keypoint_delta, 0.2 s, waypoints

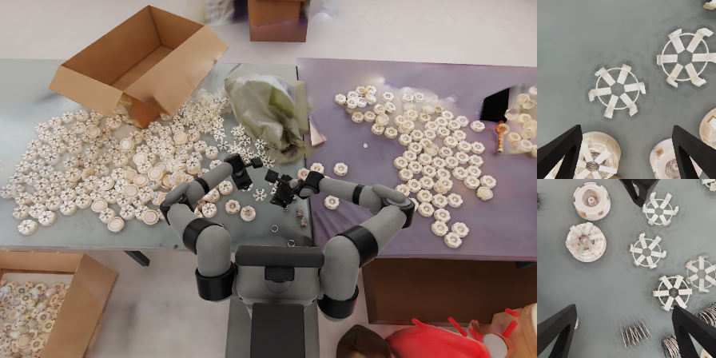R 32 1091 596, -53 82 20, 36 1 93, 76. L -112 1158 697, 14 99 8, 43 1 -90, 72. Camera 1233, 0 85 52, 100 0 0

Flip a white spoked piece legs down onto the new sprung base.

R499501499499501497502499505 L511515515513498504489501501
